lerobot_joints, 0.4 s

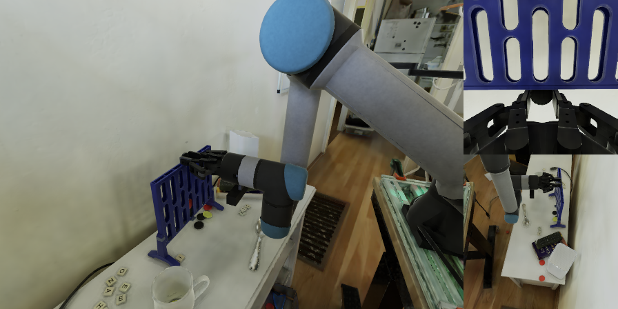R joints -187 -33 122 -269 -87 180, 621 74 258, 100 -6 0, 6 100 0, 29. Camera 323 548 525, 32 -85 -42, -93 -36 1
{"j1.pos": -186.9, "j2.pos": -32.9, "j3.pos": 122.2, "j4.pos": -269.3, "j5.pos": -86.8, "j6.pos": 180.0, "grip.pos": 34}

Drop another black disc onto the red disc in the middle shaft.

{"j1.pos": -186.9, "j2.pos": -32.9, "j3.pos": 122.2, "j4.pos": -269.3, "j5.pos": -86.8, "j6.pos": 179.9, "grip.pos": 53}
